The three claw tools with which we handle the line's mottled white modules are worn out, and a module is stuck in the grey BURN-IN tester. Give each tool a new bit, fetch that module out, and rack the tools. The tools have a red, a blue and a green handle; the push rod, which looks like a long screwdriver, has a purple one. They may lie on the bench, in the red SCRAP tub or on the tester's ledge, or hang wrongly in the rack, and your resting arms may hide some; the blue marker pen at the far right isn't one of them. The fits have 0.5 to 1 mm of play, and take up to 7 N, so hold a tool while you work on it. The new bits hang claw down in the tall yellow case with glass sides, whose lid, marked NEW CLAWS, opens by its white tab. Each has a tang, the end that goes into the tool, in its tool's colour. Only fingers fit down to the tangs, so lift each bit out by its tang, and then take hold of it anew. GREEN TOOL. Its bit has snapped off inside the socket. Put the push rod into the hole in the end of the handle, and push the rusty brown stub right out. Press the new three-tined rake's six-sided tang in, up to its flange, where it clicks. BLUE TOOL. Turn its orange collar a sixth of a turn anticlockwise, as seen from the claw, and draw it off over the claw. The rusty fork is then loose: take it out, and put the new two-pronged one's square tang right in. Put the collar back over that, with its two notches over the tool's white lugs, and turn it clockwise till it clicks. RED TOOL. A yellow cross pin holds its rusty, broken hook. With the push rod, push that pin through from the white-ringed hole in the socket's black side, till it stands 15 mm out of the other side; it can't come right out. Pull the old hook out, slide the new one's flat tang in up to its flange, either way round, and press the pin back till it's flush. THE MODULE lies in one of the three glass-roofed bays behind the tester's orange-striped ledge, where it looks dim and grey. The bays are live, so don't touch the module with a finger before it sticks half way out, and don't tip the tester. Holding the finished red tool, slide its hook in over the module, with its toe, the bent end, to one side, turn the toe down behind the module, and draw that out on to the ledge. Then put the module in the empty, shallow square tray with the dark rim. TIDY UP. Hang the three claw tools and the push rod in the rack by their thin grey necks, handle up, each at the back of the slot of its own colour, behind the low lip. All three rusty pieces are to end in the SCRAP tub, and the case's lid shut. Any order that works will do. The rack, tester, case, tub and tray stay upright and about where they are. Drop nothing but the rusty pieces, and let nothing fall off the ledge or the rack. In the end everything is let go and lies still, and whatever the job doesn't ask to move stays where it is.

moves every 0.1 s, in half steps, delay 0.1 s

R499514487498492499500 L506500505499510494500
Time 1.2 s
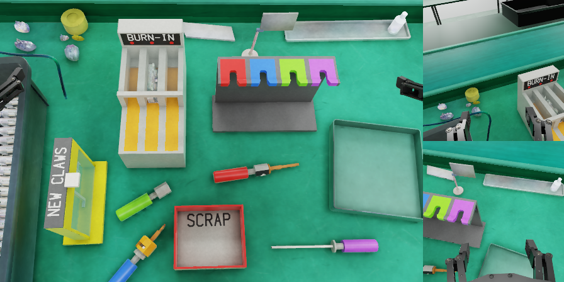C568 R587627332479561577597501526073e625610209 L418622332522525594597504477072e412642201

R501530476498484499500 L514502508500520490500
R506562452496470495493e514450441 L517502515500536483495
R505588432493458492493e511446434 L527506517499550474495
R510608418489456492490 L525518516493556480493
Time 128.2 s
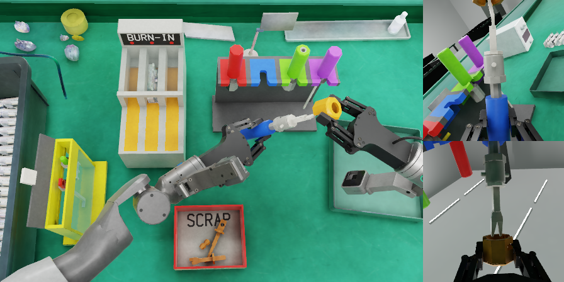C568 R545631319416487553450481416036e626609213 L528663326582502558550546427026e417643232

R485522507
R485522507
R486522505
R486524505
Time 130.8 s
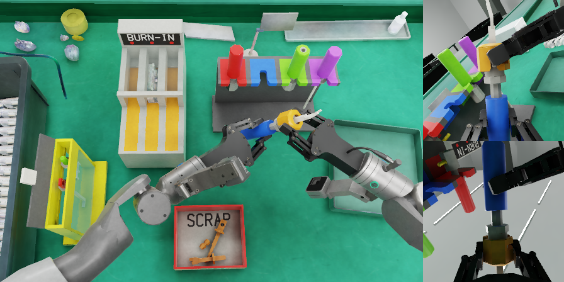C568 R534647321417487554448480417036e616624216 L529663325582502557550546427026e417643232

R496512499 L506490499
R496508499 L503494500501500498490
R496508499 L503496500
R497506500498500499490 L500500500500500500490
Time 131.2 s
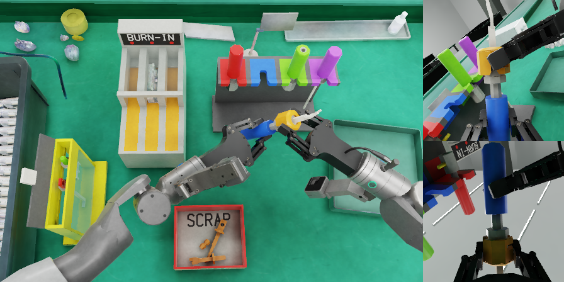C568 R534647322417487554449480417036e616624217 L528663326582502558550546427026e417643232

R499502502 L499502502
hold
hold
hold
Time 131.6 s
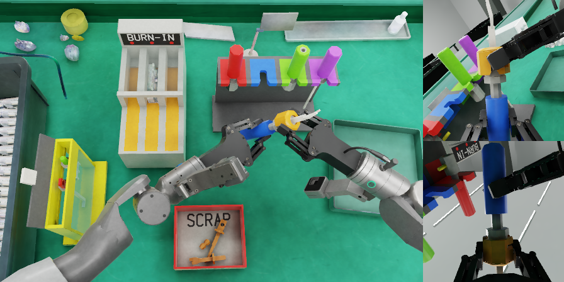C568 R534648322417487554449480417036e616624216 L528663326582502558551546427026e418644232

hold
R500500500492514501490 L502498501508486499490
R502502501482528504490 L500498503518472496490
R500506493478532506490 L504502495518468493490
R500506493478530506490 L502504494518470493490
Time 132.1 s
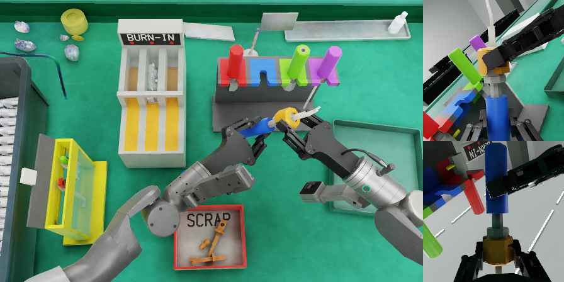C568 R534647323426490566438472427036e617623213 L527663327573495568560552439026e421646229

R499506494478530506490 L504502495520470493490
R501504496476530505490 L502502497520468493490
R501504496476532505490 L502502497520468493490
R501504496478532506490 L502502497519468494490e559512504
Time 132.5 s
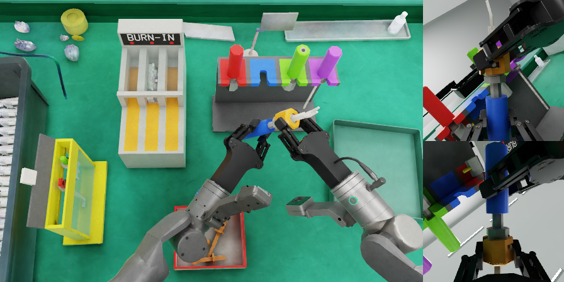C568 R534648323444500583424460448036e617622207 L527662327555480581574556464026e431650224

R499504494486518505490 L504502498510482497490e534504508
R498502496496504502490 L506502499
hold
R497500498
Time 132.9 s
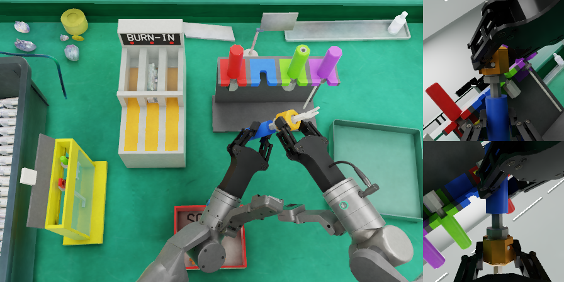C568 R535648323453505588420455460036e616624205 L527663326545474585579557476026e437651224

hold
R497500498
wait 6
R498500499500500500517
R498500499500500500517
R500500500500500500514
R506500505
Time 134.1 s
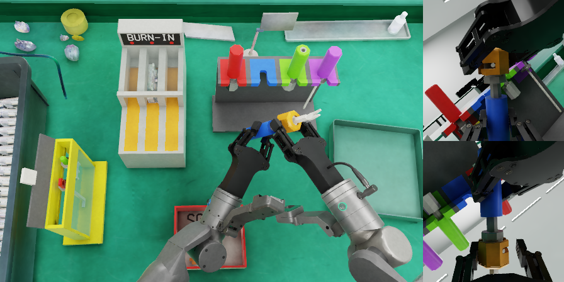C568 R534648322452505588421454460050e616624204 L528663326545474585578557476026e438651224

R505500504
R505500504
R503500502
R519498471
R534496440
R560502449
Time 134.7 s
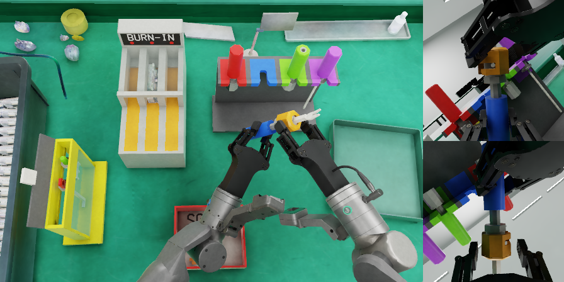C568 R538647318453504588420455460051e619618202 L527663326545474585579557476026e437651225

R580506472
R569504491 L490498503503500510490
R546506494 L481496506505500521490
R521502498 L466492510511500543490
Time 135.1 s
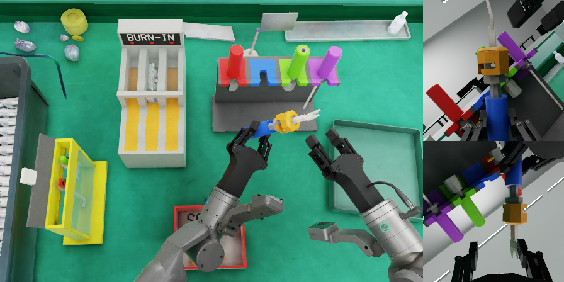C568 R550647314453505588421454460051e625607200 L526663327546475585576561476026e435651225

R508504499 L453488513515500558490
L451484516515500561490e412464532
L461482513517500562490e418456541
L471480513517502565490
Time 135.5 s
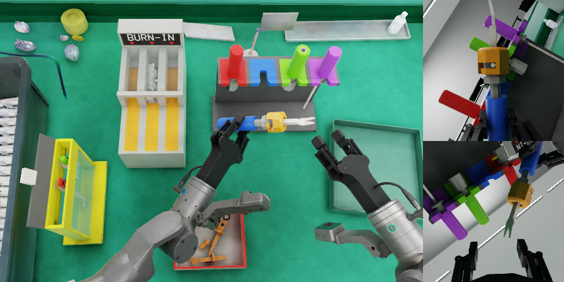C568 R552648314453505588420454460051e626605200 L517662330553489584544588483026e421645229

L475482514515502563490
L479480515517500562490
L484482515517500562490
L494482515517500562490e475446568
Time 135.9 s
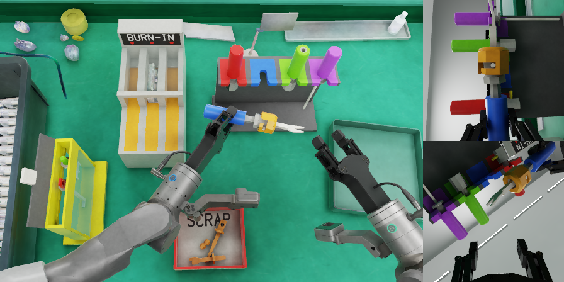C568 R552648314453505588420454460051e626605200 L512660332555507583498600493026e410636238

L497480518517500562490e485440578
L507478518515502563490
L510480517515500563490
L520476517517502562490
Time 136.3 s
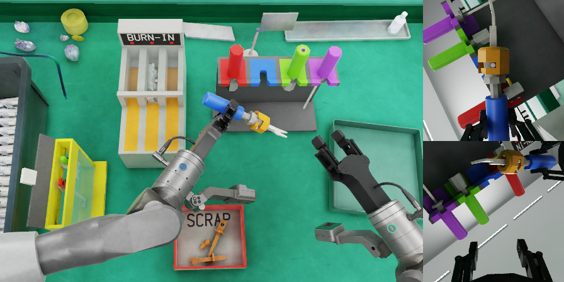C568 R552648314453505588420454460051e626605200 L511658336547523585452588503026e408626252

L527478517517502562490
L534478518518502563490
L537480517518502563490e571438582
L544480518517502562490e586436578
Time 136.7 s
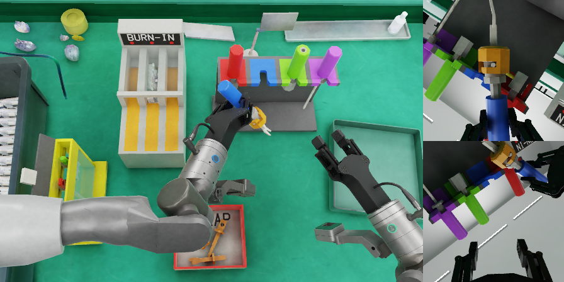C568 R552648314453505588420454460051e626605200 L516656339534534588417555510026e417616267

L550476520518502563490
L554478517516502556490
L553482516513502549490
L538486513511500533490
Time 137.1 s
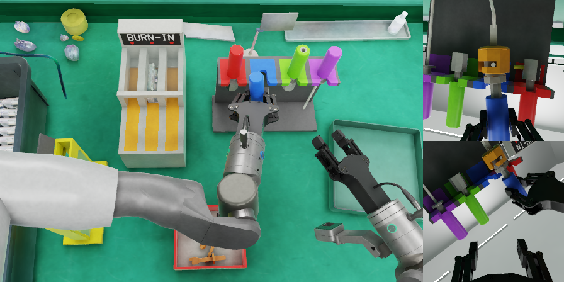C568 R552648314453505588420454460051e626605200 L525653342519537591402514515026e434606279

L523490509507500520490
L508496506503500510490
L503496502
hold
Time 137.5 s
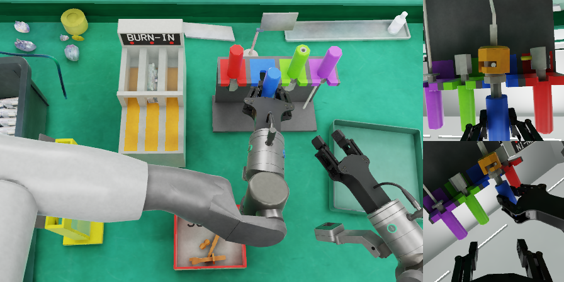C568 R552648314453505588420454460051e626605200 L529652343515536592401500516026e443604281

hold
L499500512
L499500522501502498490
L497498530
L494498535
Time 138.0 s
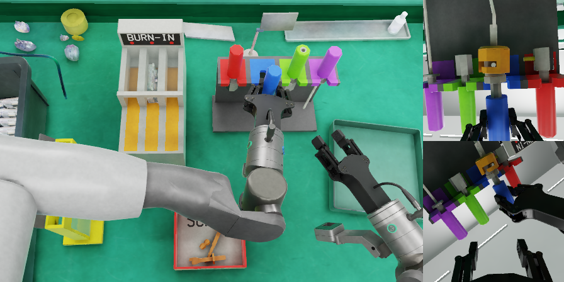C568 R552648314453505588420454460051e626605200 L529653346517536592402501517026e442603281

L494496535
L497496535
L498496533
L499496529
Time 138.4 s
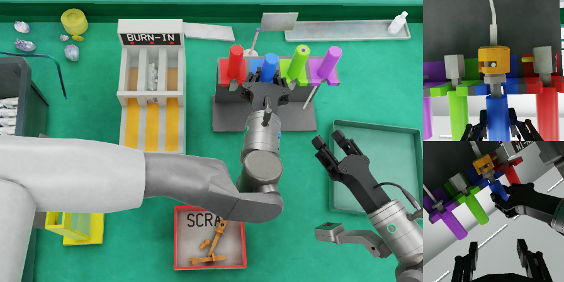C568 R552648314453505588420454460051e626605200 L529653352516535592401500517026e442603281

L500496520
L501496516
L501496516
L501496516
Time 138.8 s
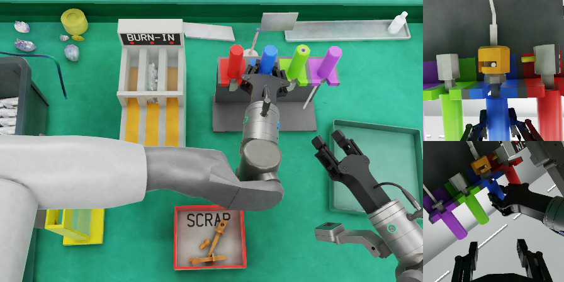C568 R552648314453505588420454460051e626605200 L528653356516535592401500517026e443603281

L502502511
L502508507
L499512504
L499508502
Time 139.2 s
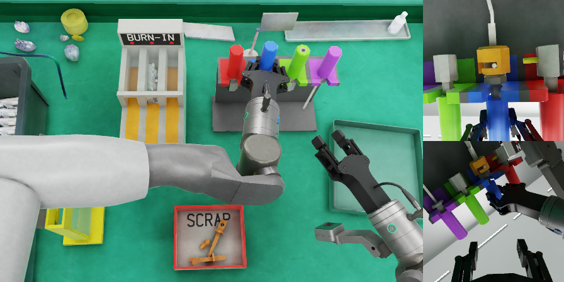C568 R552648314453505588420454460051e626605200 L529654358516535592401501517026e444603281

L499504502
hold
hold
L499502502500498500514
L499502502500498500511
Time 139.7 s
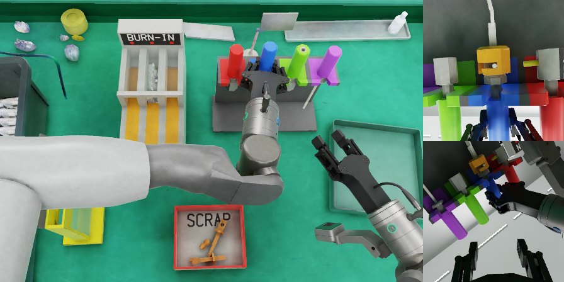C568 R552648314453505588420454460051e626605200 L529654358516535592401500517027e444604281

L498500499500500500509
hold
hold
hold
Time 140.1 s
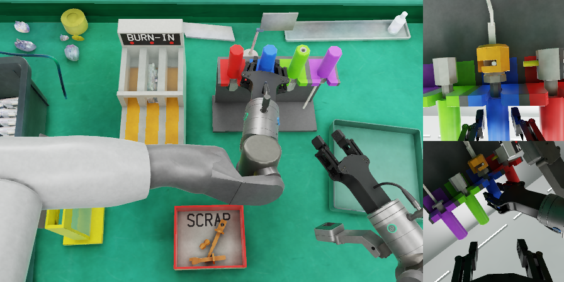C568 R552648314453505588420454460051e626605200 L529654358516535592401501517036e444604281

hold
L494494471
L489486440
L494488441
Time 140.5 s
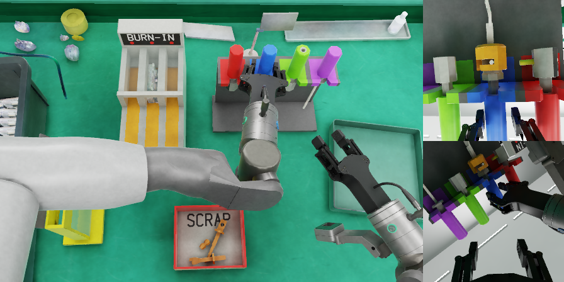C568 R552648314453505588420454460051e626605200 L527653354515535592401500516036e442603281

L496490458
L470492456492488494500
L446494445487476488500
L422502450478464479500
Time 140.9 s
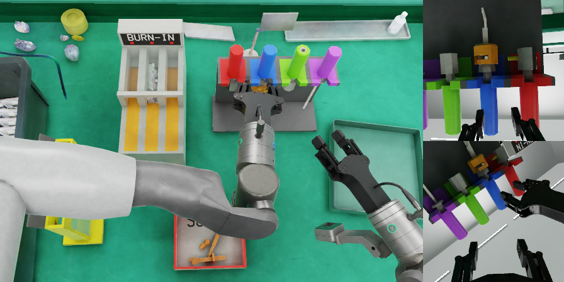C568 R552648314453505588420454460051e626605200 L523653343511540591401505509036e440599281

L395486470482458484500e537334514
L385488475480452480500e490402497
L394498469475452477500
L393504466473452475500
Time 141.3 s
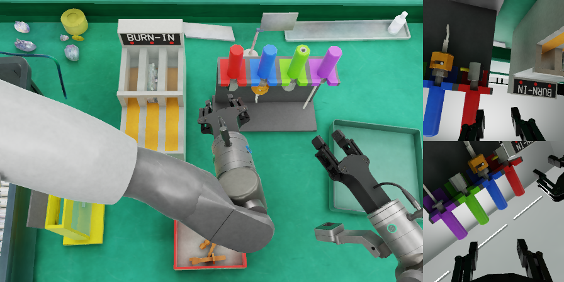C568 R552648314453505588420454460051e626605200 L502654334490556582405520474036e443575284

L396504466473450473500
L396504466472450474496e419476478
L396504466472450474500e414476472
L396500469475452474500
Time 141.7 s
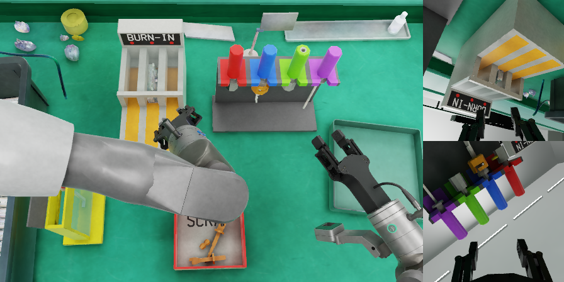C568 R552648314453505588420454460051e626605200 L477657325474578557430525433033e424571279

L395504467473450473500
L396510463471450471500e403494446
L396510463472450474500e415486440
L391502472475450477500
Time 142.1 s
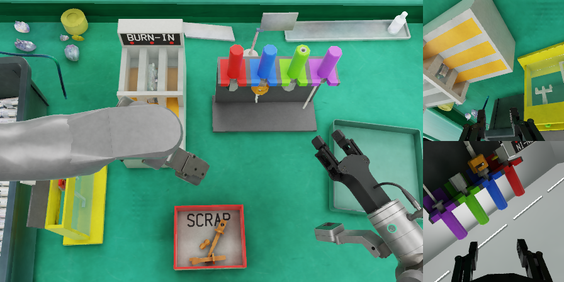C568 R552648314453505588420454460051e626605200 L458659318474591532459520411032e407571271

L392506468472448474500
L405508470475454477500e440490436
L417508474480460480500e457480446
L438500487488472489500
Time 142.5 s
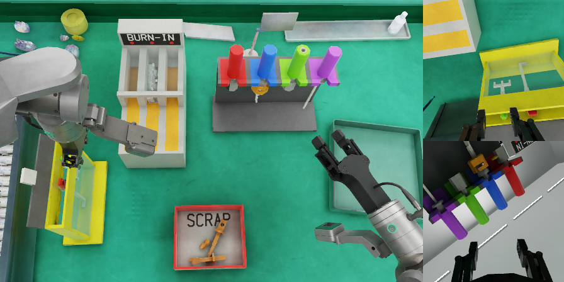C568 R552648314453505588420454460051e626605200 L438661311485599506494505400032e393571259

L460500493492482491500
L485498497495494496500
L494498501e503486500
Le504486501
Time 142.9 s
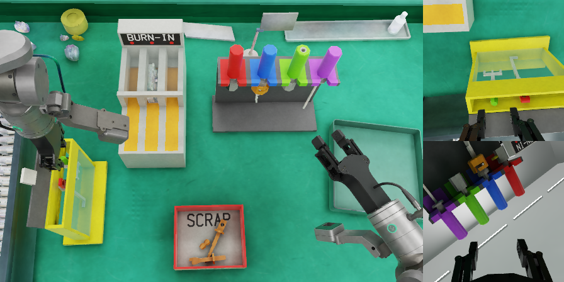C568 R552648314453505588420454460051e626605200 L431662309489599499505500400032e389570254

hold
hold
hold
L498516503
L494530505
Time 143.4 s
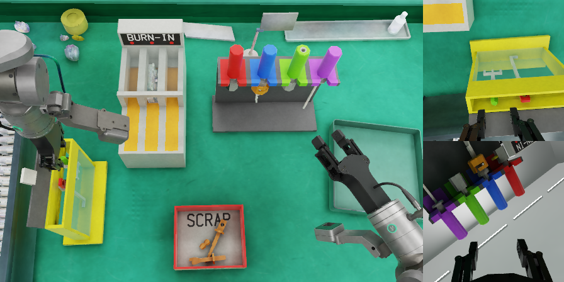C568 R552648314453505588420454460051e626605200 L431662310489599500505501400032e390569254

L492532501
L494528498497500498500e507494508
L497526498e507490508
L492518501
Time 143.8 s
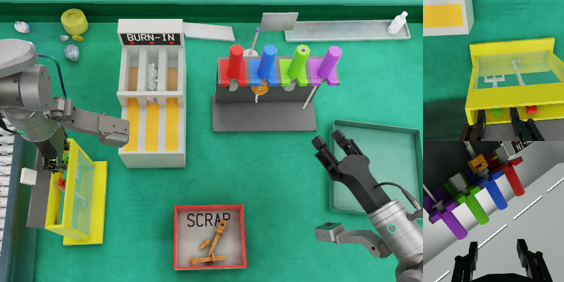C568 R552648314453505588420454460051e626605200 L430668310490599499504499400032e391570255

L496510499
L498512496
L500516497
L498518496
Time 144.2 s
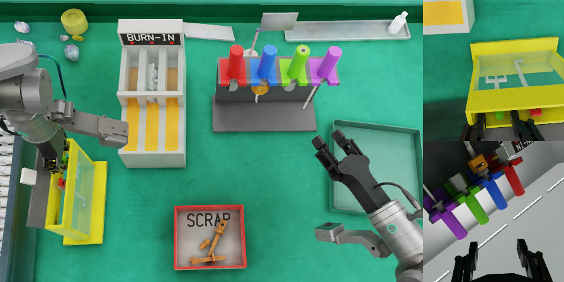C568 R552648314453505588420454460051e626605200 L430670310490599499504500400032e391570256

L497518498
L498512499
L500506497500500500468
L500502497500500500468
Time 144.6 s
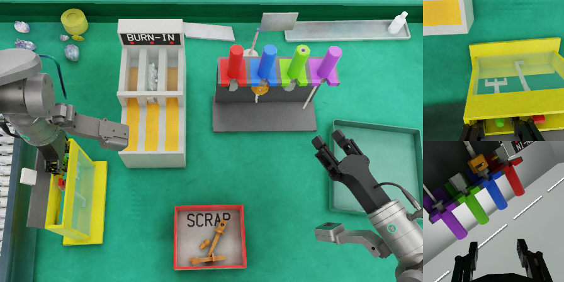C568 R552648314453505588420454460051e626605200 L429672310490599499504500400020e391571256

L500502497500500500481
L498502499500498500491
L498502499500498500491
L500502497500500500491
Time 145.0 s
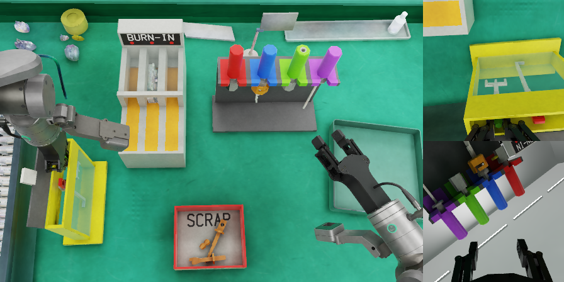C568 R552648314453505588420454460051e626605200 L430672310490599500504500400011e391571256

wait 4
R499502494495498511500 L498486499
R500504490489496519500 L499470502503500500490
R501508481481494533500 L500448507509500502490
R500510473471492546500 L500438507509500502490
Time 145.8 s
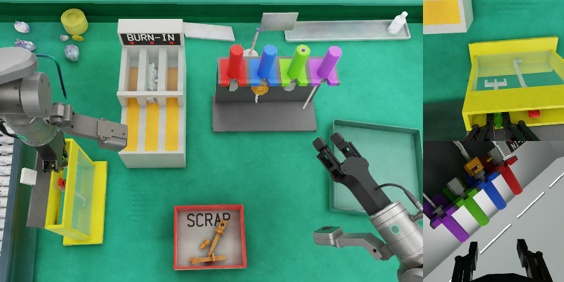C568 R552648313450505587427443462051e627604200 L429669310489599500504501400011e390569255

R501514468468490551493 L501432506510500500490
R501514468469488552493 L499428504512500501490
R503516470468490551492 L500426500512500501490e491460468
R504514471468490551495 L501426498513500499490e492458467
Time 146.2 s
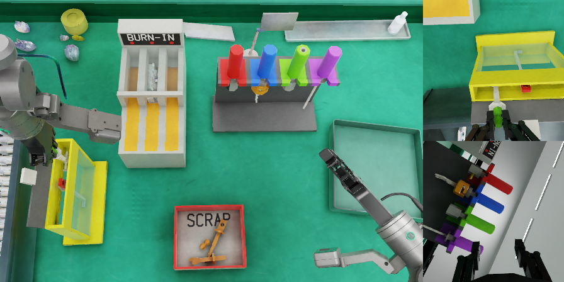C568 R552651306441503581463410477044e627601199 L429654309489599507504507400011e388564249

R503514470469490552494 L534432495512510494490
R504514471469490552500 L570440492511520488490
R501516468468490554494 L604458490513532482490
R501514471468490554495 L620474489515536479490
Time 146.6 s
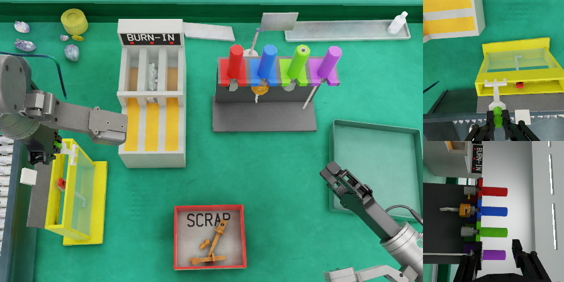C568 R552653300435498576498400495038e627601197 L439644308496599514495514401011e387559245

R501512471467490552494e496514502 L626492484513538479490e513494519
R501512471469490552500e495516504 L629504483510538480490e522492531
R500514470469490552500 L627508482511538481490
R501514471468490554500 L627510482511538481490
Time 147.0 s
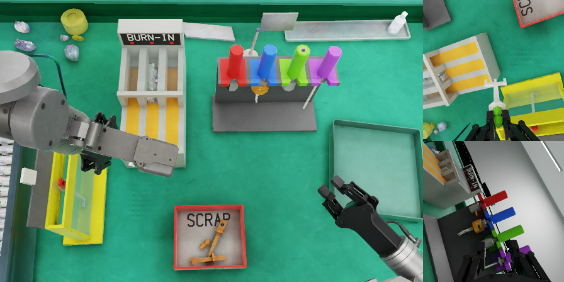C568 R552655293432488572540411523031e625605197 L468643305518596523470527408011e390559251

R501510476473492547500 L628512478510538480490
R501510478476492539500 L628512478510538480490
R499508484483494527500 L628514478510538480490
R499506492490496517500 L629514480510538480490
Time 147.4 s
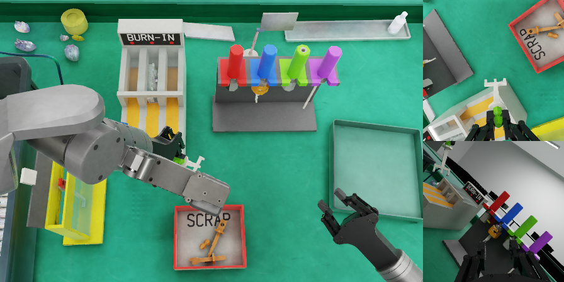C568 R552657288432481571560430539031e624609197 L491645301536591523454538420011e396561259

R498502496496498509500 L627514482510536480490e560508557
L627516482510536480490e567510557
L624520480511536481490
L624520480510536480490
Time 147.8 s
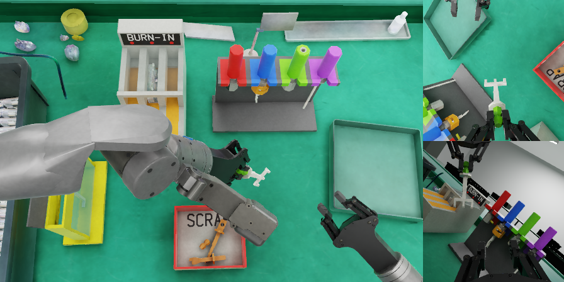C568 R552657288433480571564435542031e623610197 L517648298554582518441552438011e408564270

L614516480507532483490
L602512486509528484490
L572508491507520488490
L545506493502512494490
